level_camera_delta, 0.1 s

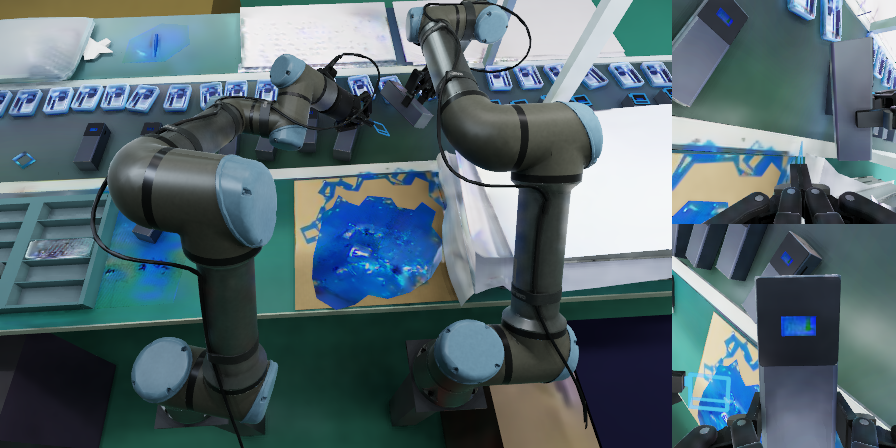R 213 834 902, -48 82 -31, 69 57 45, 56. L 86 811 811, 64 72 26, 67 -69 27, 2. Camera 1010, 0 86 52, 100 0 0

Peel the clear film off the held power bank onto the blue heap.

R500500500500500500460 L502564414500513497498
